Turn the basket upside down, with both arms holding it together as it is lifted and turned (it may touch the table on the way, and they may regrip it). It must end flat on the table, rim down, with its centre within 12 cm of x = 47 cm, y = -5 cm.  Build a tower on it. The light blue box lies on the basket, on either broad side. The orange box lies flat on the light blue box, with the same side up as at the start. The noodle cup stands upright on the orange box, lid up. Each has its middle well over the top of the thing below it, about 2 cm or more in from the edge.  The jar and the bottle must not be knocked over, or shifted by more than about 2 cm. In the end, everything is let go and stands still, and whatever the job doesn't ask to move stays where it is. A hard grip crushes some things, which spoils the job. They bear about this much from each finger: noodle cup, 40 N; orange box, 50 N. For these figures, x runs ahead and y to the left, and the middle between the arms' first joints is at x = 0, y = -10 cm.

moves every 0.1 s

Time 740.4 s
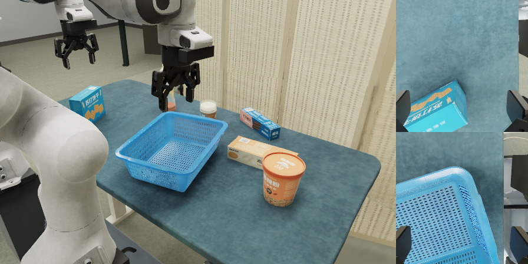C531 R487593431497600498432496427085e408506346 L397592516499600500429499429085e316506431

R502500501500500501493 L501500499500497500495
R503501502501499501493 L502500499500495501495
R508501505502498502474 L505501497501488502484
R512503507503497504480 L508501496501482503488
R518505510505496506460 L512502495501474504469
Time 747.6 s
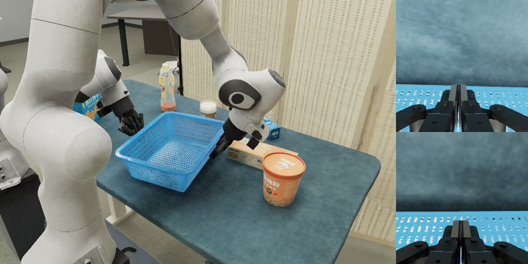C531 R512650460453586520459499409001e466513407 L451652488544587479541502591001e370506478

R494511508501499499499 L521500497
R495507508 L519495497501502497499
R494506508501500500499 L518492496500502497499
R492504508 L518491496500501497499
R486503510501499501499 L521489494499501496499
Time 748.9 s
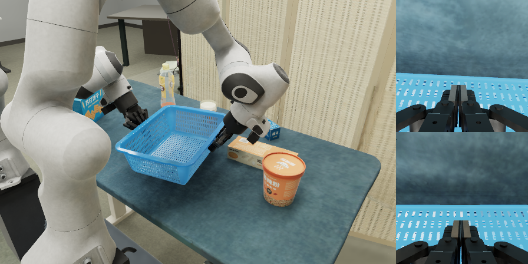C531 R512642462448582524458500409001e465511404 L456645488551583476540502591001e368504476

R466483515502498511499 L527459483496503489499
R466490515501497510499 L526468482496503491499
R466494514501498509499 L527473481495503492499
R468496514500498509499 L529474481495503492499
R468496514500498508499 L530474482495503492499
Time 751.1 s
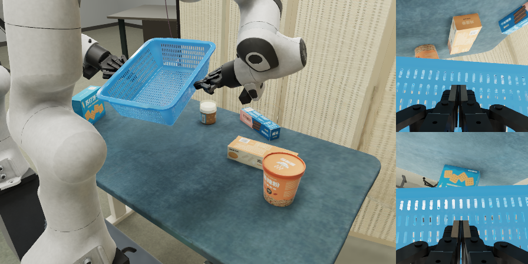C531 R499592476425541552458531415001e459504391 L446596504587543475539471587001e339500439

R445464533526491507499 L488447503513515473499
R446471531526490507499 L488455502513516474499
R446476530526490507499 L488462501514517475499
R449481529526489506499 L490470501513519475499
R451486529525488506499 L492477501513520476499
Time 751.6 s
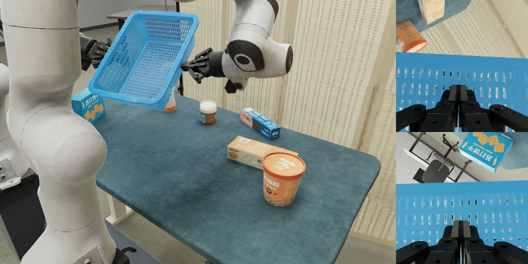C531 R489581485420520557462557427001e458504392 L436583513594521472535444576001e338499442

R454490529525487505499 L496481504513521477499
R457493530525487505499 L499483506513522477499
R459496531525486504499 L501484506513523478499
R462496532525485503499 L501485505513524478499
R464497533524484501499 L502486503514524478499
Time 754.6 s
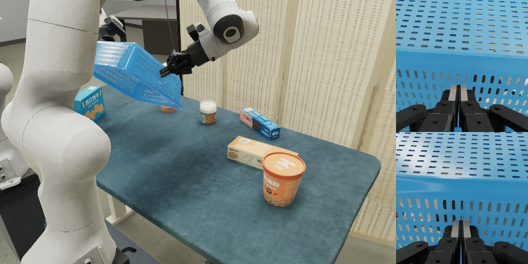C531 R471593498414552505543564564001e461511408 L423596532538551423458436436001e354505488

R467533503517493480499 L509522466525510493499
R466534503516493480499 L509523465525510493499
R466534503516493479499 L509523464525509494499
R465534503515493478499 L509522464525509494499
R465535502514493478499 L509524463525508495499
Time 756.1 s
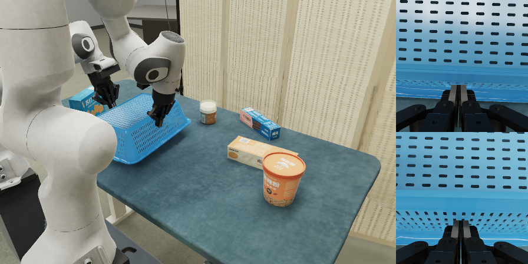C531 R466636491480595524557491582001e442502397 L419639525529595491444509417001e352499466

R475518522498498495499 L524511482502503503499
R476520522497498497499 L524513483500502503499
R475520522497498498499 L523513483499502504499
R475517523497498498499 L523511484498503504499
R476512524 L524507485498503503499
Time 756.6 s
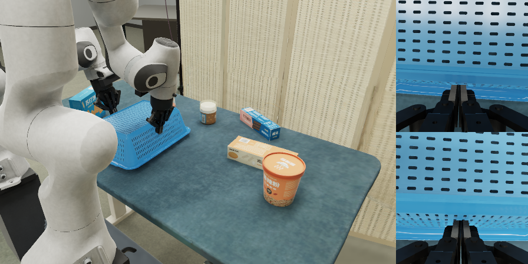C531 R466643490486597520557492582001e443503401 L419644525524597494444509417001e356500469

R476510524 L522506484498503502499
R475508523500498501499 L520507483497503501499
R475506524 L520507483497503501499
R475507523 L518509482496503502499
R474508522499498501499 L517512481496503502499
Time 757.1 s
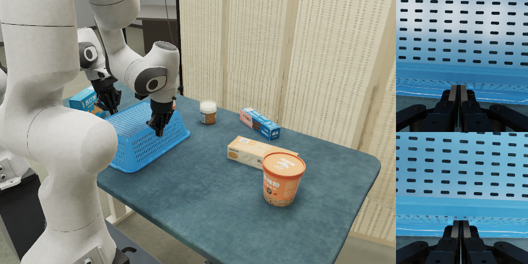C531 R466645490486597519557493582001e444504403 L419644525524597495444509417001e356500470

R474507522 L517511481496503502499
R474505523 L517511481496503502499
R475505523500497501499 L517511481496503502499
R475505523500497501499 L517511481496503502499
R475505523500497501499 L517511481496503502499
R475505523500497501499 L517511481496503502499
R475505523500497501499 L517511481496503502499
R475505523500497501499 L517511481496503502499
R475505523500497501499 L517511481496503502499
R476505522500497501499 L515510482496503502499
R478506521 L514510484496503502499
R483506518 L510510487497502502499
R488506516500498500499 L506510490498502502499
R495506513 L502510494498502502499
R501505509500498499499 L497509499499501502499
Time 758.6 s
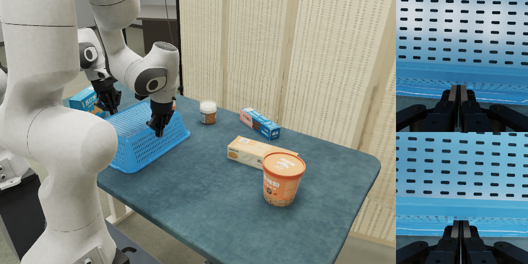C531 R466646490486597518557493582001e444504403 L419645525523597495444509417001e356500470

R506499507500499498499 L493505502500501503499
R510494505500499497499 L490499506501501503499
R513480504498499495499 L489485509502501504499
R514466503498500494499 L488472510504500505499
R517455501496506493514 L486453511504503506522
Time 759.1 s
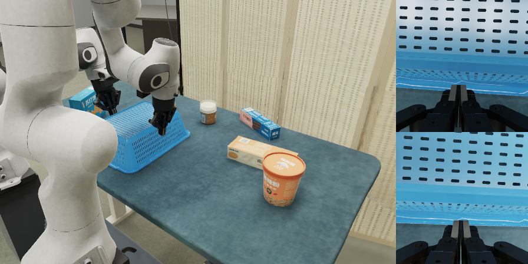C531 R469642489490598516557492582001e443503401 L418644527520598496443508418001e355500469

R519449499495510493506 L483438510505506506522
R529458495494519493522 L476431514505514507540
R538470492494526494511 L468430517505520507540
R550487488493535495530 L459441521505530507540
R559499486492541496518 L453451526504538507540
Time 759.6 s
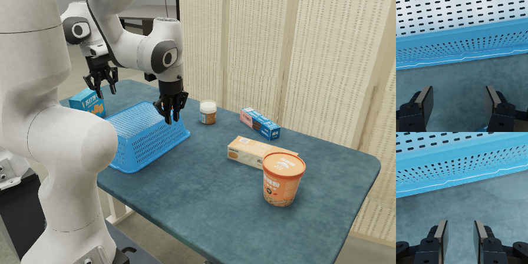C531 R481629484501600510579494561029e441500391 L411623532513599498425508434052e344498455

R566503486492545497519 L449466529504543507539
R570503487491546498507 L448476530503546507527
R572502489491547499505 L449485531503547507516
R573500491490547500500 L449488530503547507500
R573499492490547500500 L453491528503545507500
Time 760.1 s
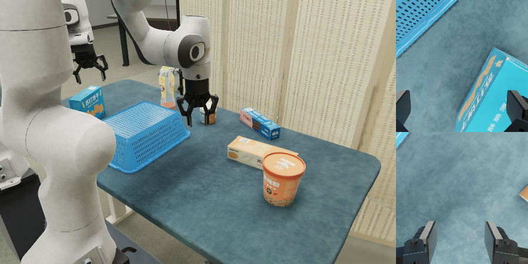C531 R503628475502600498600498504042e446501393 L394616544506600498401506486084e340498453

R573499492490547500500 L457494526503542506500
R574500492490547500500 L464495522502536506500
R574501491490547501500 L469497519502530506500
R575503491491547503500 L478497513501520505500
R576504492492547505500 L486498508500511504500
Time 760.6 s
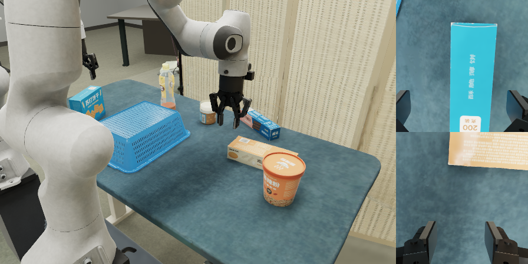C531 R527625467495599488584498446042e456506400 L385615550503600500403503525084e338498455

R576506492494548506500 L490498506500506504500
R578508492495548507500 L491498505500504504500
R578509492496548507500 L491497505500503504500
R578509492496548508500 L492497505500503504500
R578509492496548508500 L493497504499502503500
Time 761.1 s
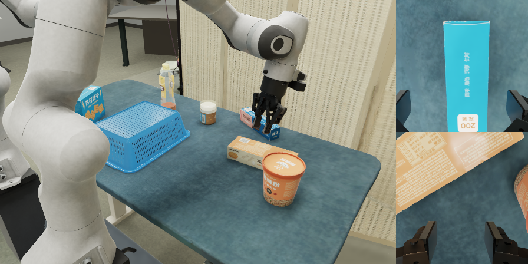C531 R552624459478597493535501407042e471515407 L384615551501600500404501528084e338498455

R578509492497548508500 L494498503
R576510493498548508500 L496499502
R574510493499548508500 L497500500
R567510494499545508500
R561509494500543508500
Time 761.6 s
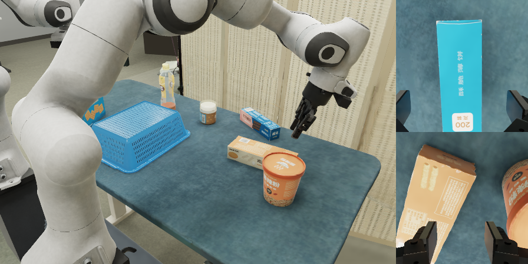C531 R576624453469594510474501403042e487529407 L382615552500600499404500529084e338498456

R551509497501536506500
R543508498501530505500
R529508501500519503500
R518507503499510502500
R511507505499505502500
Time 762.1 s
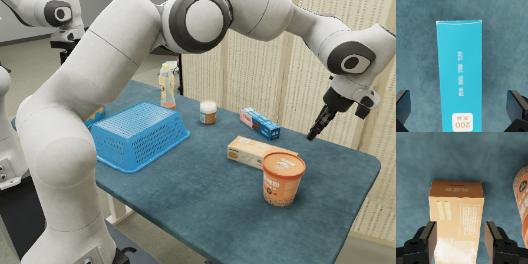C531 R587625451469593520447501415042e495537405 L382615552500600499404500529084e338498456

R508506505499503502500
R508507504
R508507503
R508507502
R508504501
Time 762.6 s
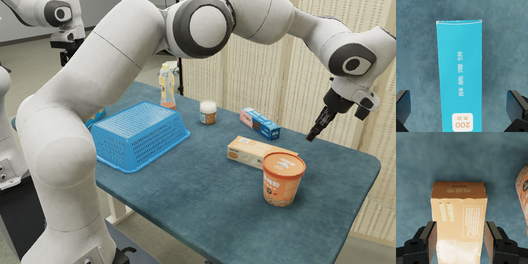C531 R588627452468593520445499416042e496539406 L382615552500600499404500529084e338498456

R506501500
R503497500
R500496501
R498496501
R497497501
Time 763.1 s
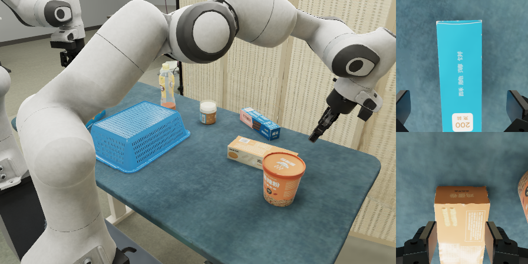C531 R589627452468593520445499416042e498541406 L382615552500600499404500529084e338498456

R497499501
R497499500
R497499499
R498499499
R498499498
R498499498
R498499499
R498499499
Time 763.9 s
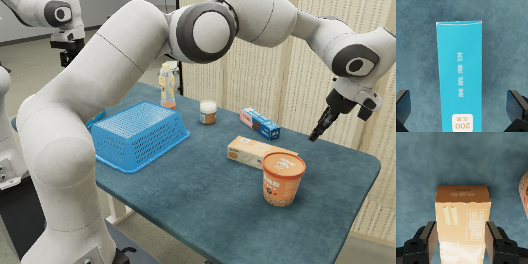C531 R589627452468593520445499416042e498541405 L382615551500600499404500529084e338498456

R497499499
R498500499
hold
hold
hold
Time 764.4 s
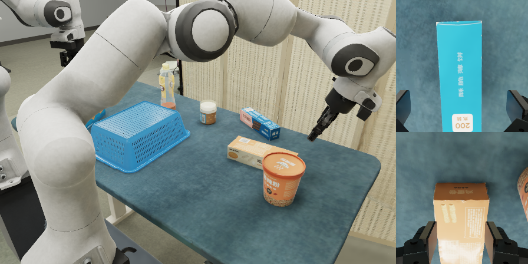C531 R588626452468592521445499417042e497540405 L382615551500600499404500529084e338498455

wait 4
L501504502
L501508504500499500500
L501519508501498500500
L501530511
L501543512500497500500
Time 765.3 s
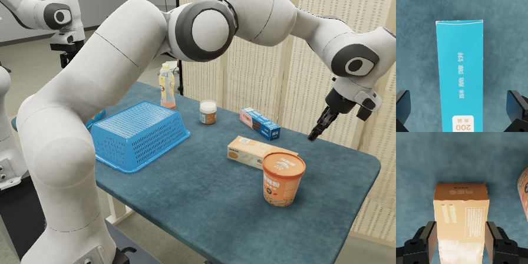C531 R589626452468592521445499417042e497540405 L382618551500600501404500529084e339498457

L501553513499497500500
L500556512499497500500
L500555511498497500500
L500547509498497500500
L501538509499497500500
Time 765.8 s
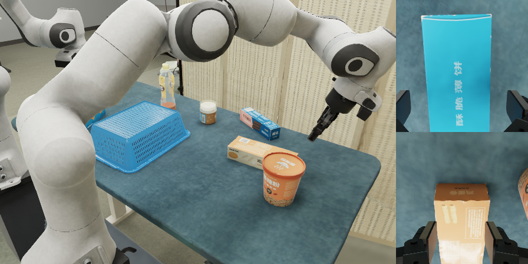C531 R589626452468592521445499417042e497540405 L382634552499600500404499528084e345498468

L501525509499497500460
L502515508500497499460
L502509508500497499460
L502506508500497499464
L501506507500497499479
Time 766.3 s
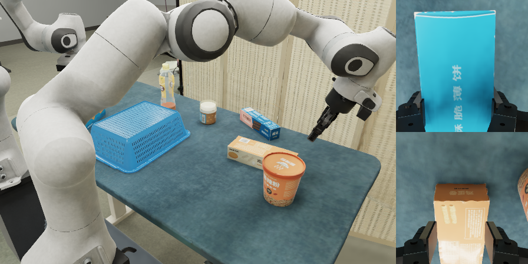C531 R589626452468593520445499417042e497540405 L382637553499600500404499528047e347499471

L501507507499497499486
L501507507499497499488
L501507507499497499488
L501507507499498499488
L501507506
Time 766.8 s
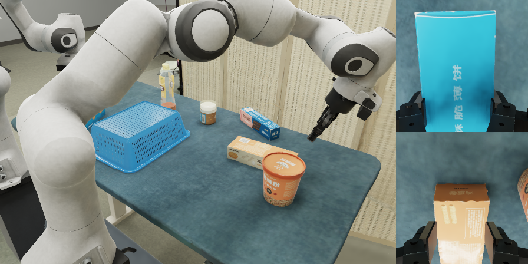C531 R589626452468593520445499417042e497540405 L382637553500600500404500527046e346499471

L501508506
L501508506
L501508506
L501501506
L501494506
L501480506
L502466506
L502457505
L502451503
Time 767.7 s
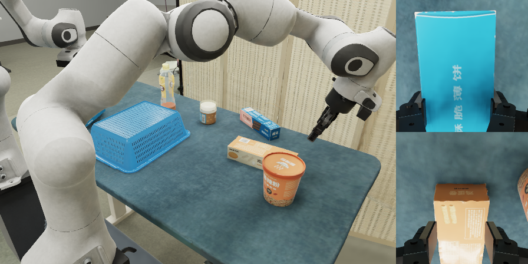C531 R589626452468593520445499417042e497540405 L383632554500600499404500526046e345498469

L501461501
L500472499
L499484498
L499490498
L499493499
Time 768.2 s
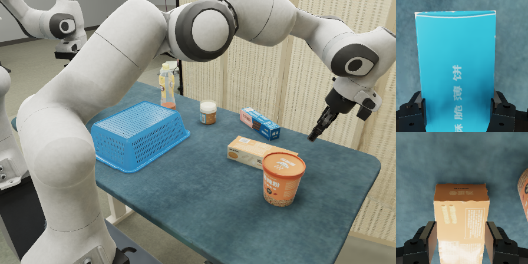C531 R589626452468593520445499417042e497540405 L383625555501600500404501526046e343498464

L499493499
L499493500
L499493500
L500494501
L500496501
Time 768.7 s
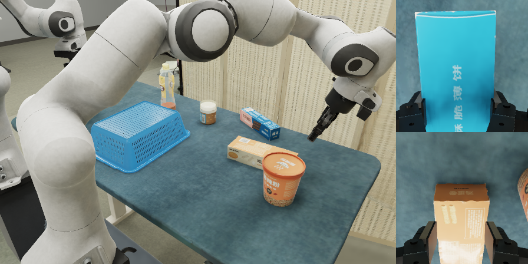C531 R589626452468593520445499417042e497540405 L383624554501600499403501526046e342498463

hold
hold
hold
hold
hold
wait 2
